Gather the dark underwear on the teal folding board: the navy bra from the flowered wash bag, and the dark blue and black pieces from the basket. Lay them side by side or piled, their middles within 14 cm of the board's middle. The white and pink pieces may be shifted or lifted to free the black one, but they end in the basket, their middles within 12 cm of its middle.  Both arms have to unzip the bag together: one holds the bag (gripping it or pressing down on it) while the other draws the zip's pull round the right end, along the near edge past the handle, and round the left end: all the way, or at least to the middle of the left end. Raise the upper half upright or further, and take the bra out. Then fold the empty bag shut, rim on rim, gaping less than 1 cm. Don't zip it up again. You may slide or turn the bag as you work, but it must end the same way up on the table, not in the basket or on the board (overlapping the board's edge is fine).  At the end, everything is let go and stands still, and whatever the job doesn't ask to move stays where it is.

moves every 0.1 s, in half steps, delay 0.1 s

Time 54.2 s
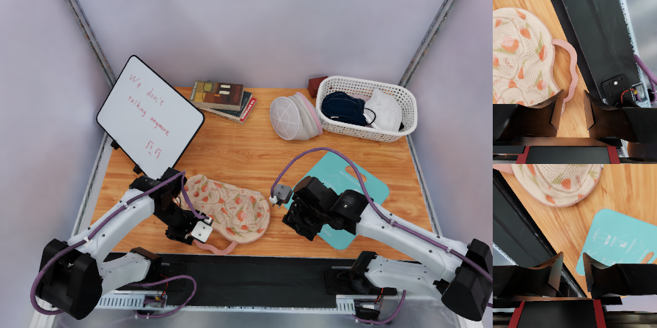C560 R538721324466590526550494587044 L465725314553581476458500409038

R457462494499492530500 L499502495
R456462493499492530500 L499502497
R456462493499492530500
R456462493498492531500
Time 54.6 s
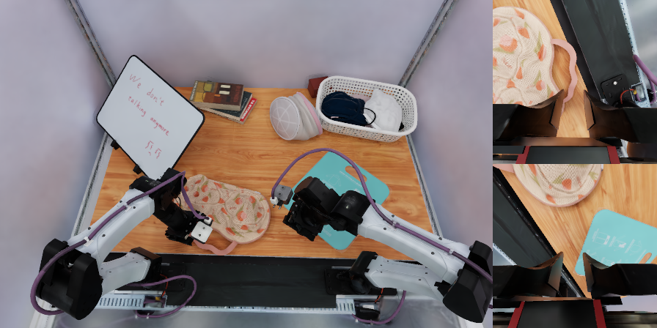C560 R538720324465590526548493587044 L464725314553581475458500409038

R458464492497494528500
R465472493496494523500
R474480494495496516500
R481486493496498511500
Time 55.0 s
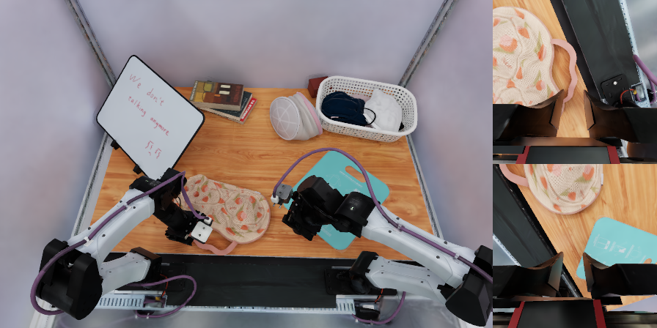C560 R534717324457586526547497588044 L464725314553581475458500409038

R488488497496500507500
R493490500
R496492502
hold
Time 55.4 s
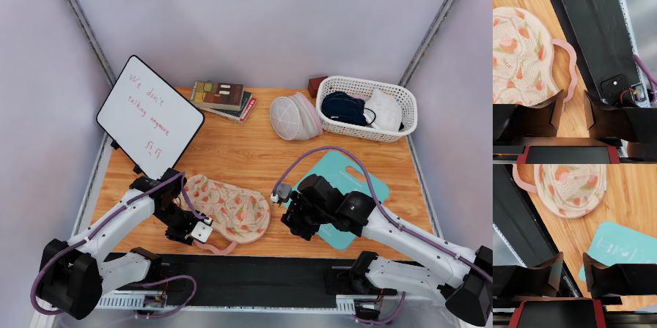C560 R532716323453585524546501589044 L464725314553581475458500409038

hold
R503504499
R504502500
R504504500
R503502499
R503502499
R503502499
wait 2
L514520496500498500500
L525536494500496500500
L525536496
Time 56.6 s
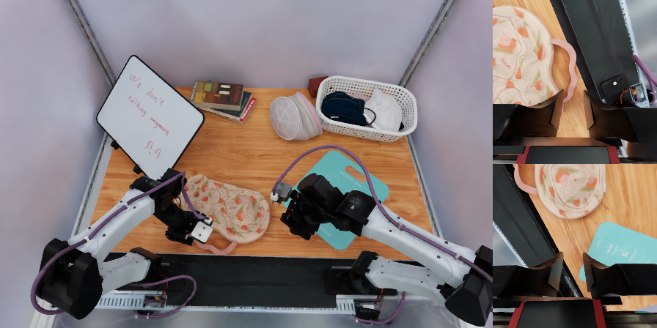C560 R532715323452585524546501589044 L465726313552581474458499409038

L527536505504494498500
L528530516506492497500
L527534513505492499500
L522526513505494499500
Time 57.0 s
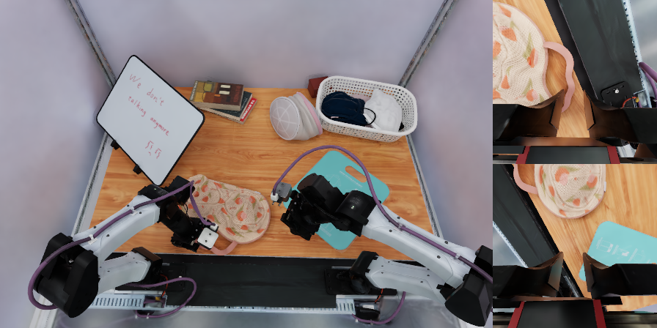C560 R532716323453585524547501589044 L468733310552581473458496409038

L519522516506494497500
L513520517506494497500
L511522513506496497500
L512520512505498499500
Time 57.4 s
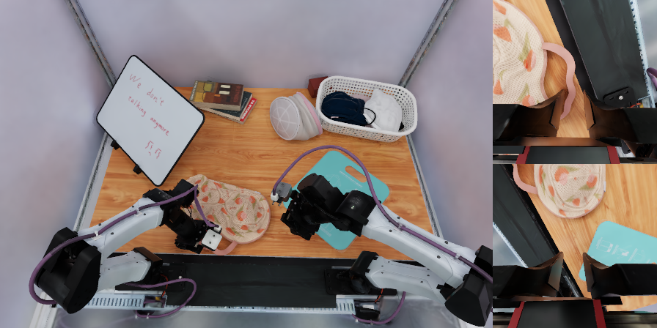C560 R532716323453585524547501588044 L469735310552581474460496408038

L512520512506498497500
L512518512506498497500
L509514512506498497461
L509506512506500497461
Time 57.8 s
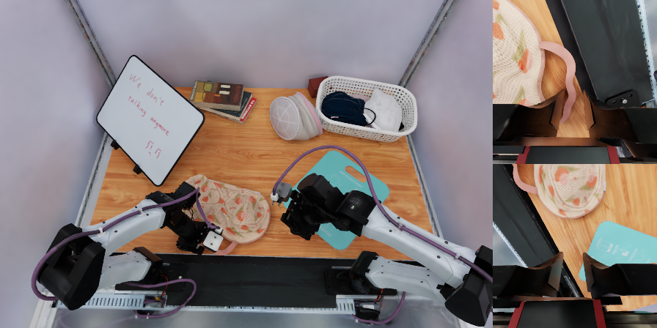C560 R532716323453585524547501588044 L470738310553581474461496408032

L509502512506500497475
L507502509505500499489
L505502507504500500489
L505502507504500500489
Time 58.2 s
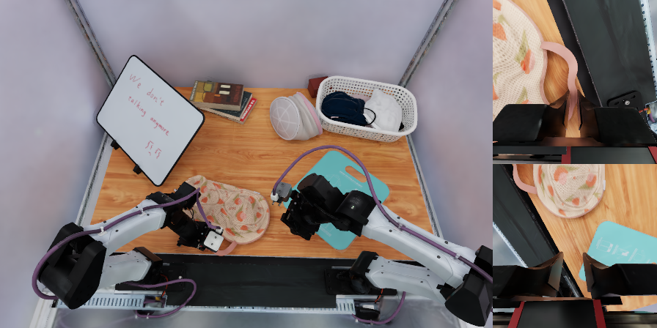C560 R532716323453585524547501588044 L470739311553581474460497408011

L502502508
L502502508
L500502507
L500502504
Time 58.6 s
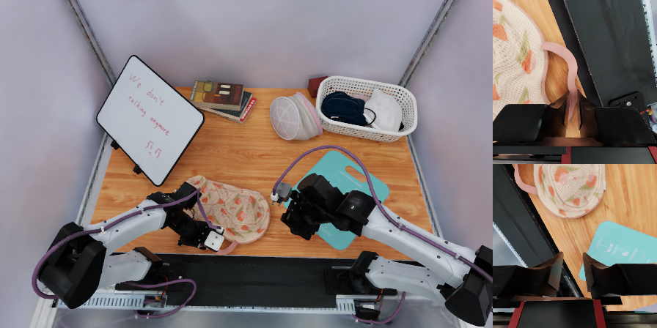C560 R532716323453585524547501588044 L471739311553581475460498408011

hold
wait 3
L497486501
L497470501
L499444506
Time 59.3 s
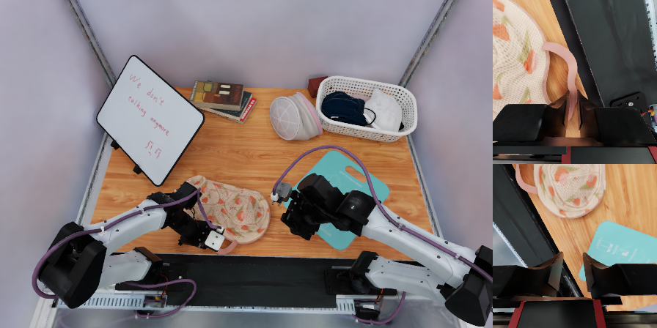C560 R532716323453585524547501588044 L471739312553581476460499408011

L502418513
L505400524
L503398527
L500410523
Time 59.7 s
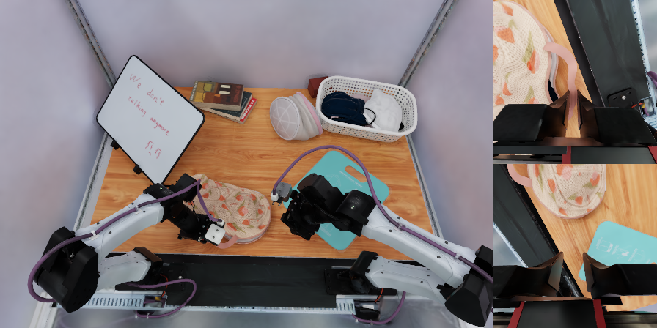C560 R532716323453585524547501588044 L472729314554581477460500408011

L500416528
L499420534
L500420539
L503420550
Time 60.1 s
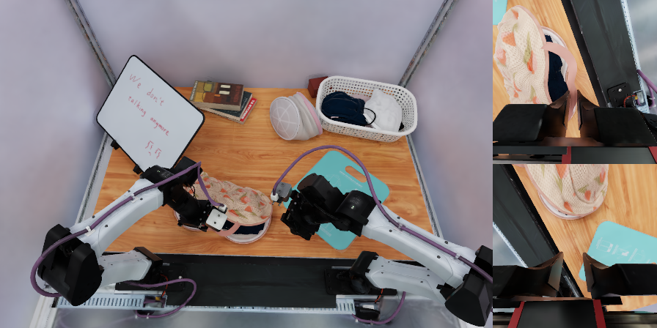C560 R532716323453585524547501588044 L474717320553581477460500408011

L504424553
L505430554
L507436560
L506440564
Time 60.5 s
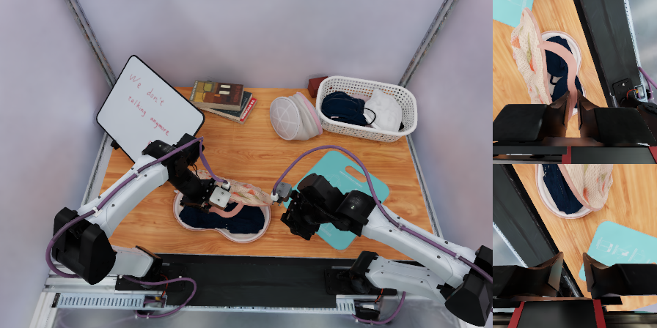C560 R532716323453585524547501588044 L477706330553582477461500408011

L509444568
R471504506499494497507 L510454571
R442506512499490495507 L510460571
R417508519500486493506 L510464573
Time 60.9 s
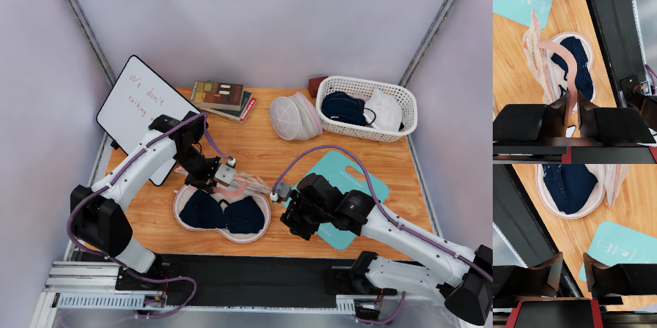C560 R531716323454585523546501589048 L480700342553582477461499408011

R403508522500486496509 L509472575
R405508523502488497508 L510478573
R404498525504488500506 L510482571
R401498526504486500508 L507486562
